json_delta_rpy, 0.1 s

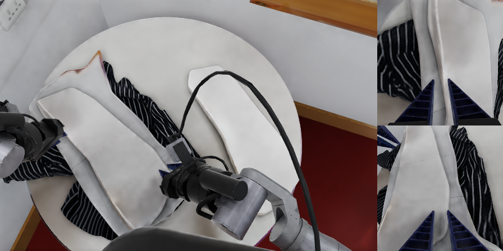R 314 85 83, 30 66 -68, 73 -62 -28, 25. L 348 377 74, 41 -1 -91, 73 -59 33, 26. Camera 143 -7 906, 34 6 -94, 18 -98 0

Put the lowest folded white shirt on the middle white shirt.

{"right": {"position": {"x": 2.4, "y": -7.8, "z": 11.0}, "rotation": {"roll": -0.1, "pitch": -0.4, "yaw": -0.3}, "grip": 0.25}, "left": {"position": {"x": 3.4, "y": -8.5, "z": 11.0}, "rotation": {"roll": 0.0, "pitch": 0.1, "yaw": -0.5}}}
